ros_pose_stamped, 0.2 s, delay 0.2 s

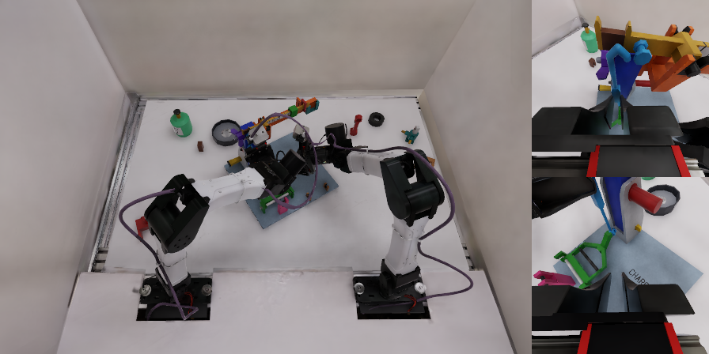R 381 -34 70, 14 91 -39, 97 -20 -13, 20. L 375 85 153, 85 46 -24, 49 -86 10, 14. Camera -169 41 950, 50 1 -87, -1 -100 -1
right_pose: {position: {x: 0.3806, y: -0.0337, z: 0.0698}, orientation: {x: -0.668, y: -0.497, z: -0.395, w: 0.388}}
right_gripper: {position: 0.0202}
left_pose: {position: {x: 0.3749, y: 0.0852, z: 0.1529}, orientation: {x: -0.754, y: -0.231, z: -0.603, w: 0.121}}
left_gripper: {position: 0.0135}

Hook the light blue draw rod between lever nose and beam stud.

right_pose: {position: {x: 0.3806, y: -0.0337, z: 0.0696}, orientation: {x: -0.668, y: -0.497, z: -0.394, w: 0.389}}
right_gripper: {position: 0.0201}
left_pose: {position: {x: 0.3721, y: 0.0865, z: 0.1678}, orientation: {x: -0.756, y: -0.235, z: -0.600, w: 0.113}}
left_gripper: {position: 0.0000}
